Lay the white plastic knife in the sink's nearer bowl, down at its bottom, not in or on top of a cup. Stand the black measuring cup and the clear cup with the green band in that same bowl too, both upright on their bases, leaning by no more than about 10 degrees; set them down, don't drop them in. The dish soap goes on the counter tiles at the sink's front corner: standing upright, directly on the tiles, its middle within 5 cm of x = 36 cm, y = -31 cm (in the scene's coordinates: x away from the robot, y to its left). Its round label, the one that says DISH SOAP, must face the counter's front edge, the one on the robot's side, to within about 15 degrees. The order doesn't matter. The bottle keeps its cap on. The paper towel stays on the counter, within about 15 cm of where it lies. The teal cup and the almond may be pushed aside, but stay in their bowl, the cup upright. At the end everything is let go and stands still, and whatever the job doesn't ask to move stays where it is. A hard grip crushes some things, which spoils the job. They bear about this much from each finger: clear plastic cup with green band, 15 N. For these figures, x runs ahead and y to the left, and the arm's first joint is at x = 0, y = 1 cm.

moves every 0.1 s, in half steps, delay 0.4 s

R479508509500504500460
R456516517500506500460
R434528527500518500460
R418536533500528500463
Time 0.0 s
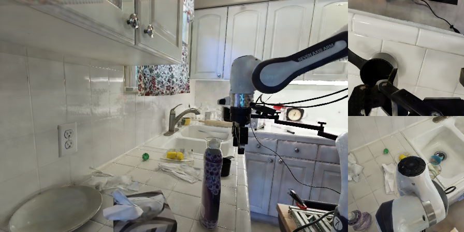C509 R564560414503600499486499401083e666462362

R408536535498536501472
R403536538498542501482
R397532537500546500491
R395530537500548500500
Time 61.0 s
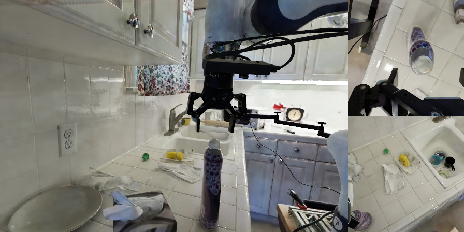C509 R528530364500600500400500493083e649459365

R499516503
R499534506500502500500
R500554507
R497570507501504502500
R495578503
R494580502
R494570499
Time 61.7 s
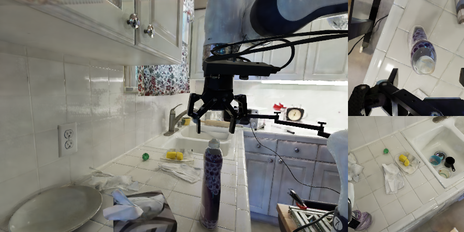C509 R529531365501600500400501493083e649459365

R494560499
R494540499501502504460
R494524499502502506460
R493512497502502506460
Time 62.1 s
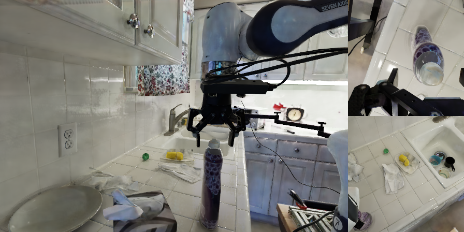C509 R529542366503600500400503494083e648459365

R493508497500502507460
R494508499502502506460
R494508499501502504460
R497508499501502504460
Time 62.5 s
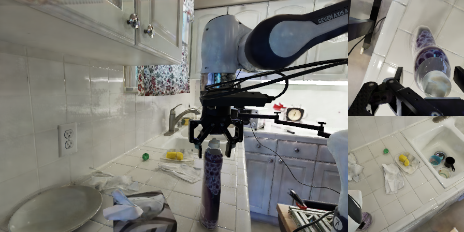C509 R529547366503600500400503494066e647459365

R497508499501502504460
R499508498501502504460
R499508498
R500508500
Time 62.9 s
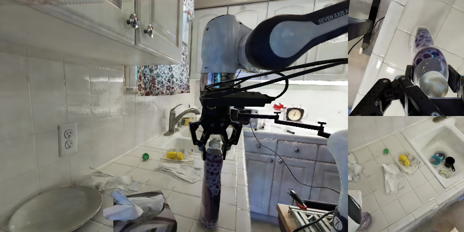C509 R529547365502600500400502494046e647459365

R500508500
R499508498
R499490498
R499472498
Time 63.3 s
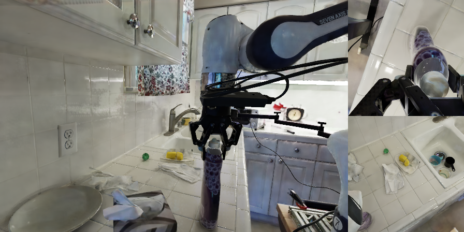C509 R529547365501600500400501494046e647459365

R499450498
R500428500
R502434499
R507446500
R509464499
R509476499
R509480499
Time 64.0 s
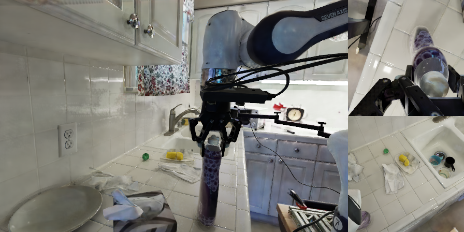C509 R528543365499600500400499494046e648459365

R509480499
R507482500
R503486501
R503492501
